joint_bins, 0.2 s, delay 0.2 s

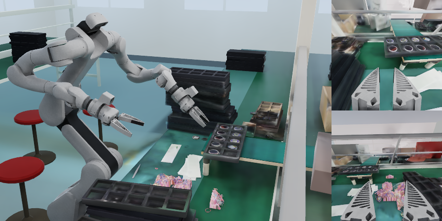R joints -127 3 7 -164 5 -18 5, 345 -258 274, 94 -1 -35, -1 -100 -1, 119. L joints 55 44 9 -131 -80 51 54, 546 218 152, 73 -4 -68, -5 -100 1, 51. Camera 974 -1609 903, -32 88 -34, 94 34 0

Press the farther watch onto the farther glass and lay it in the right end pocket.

128 128 128 128 128 128 128 252 146 128 121 127 138 117 121 113
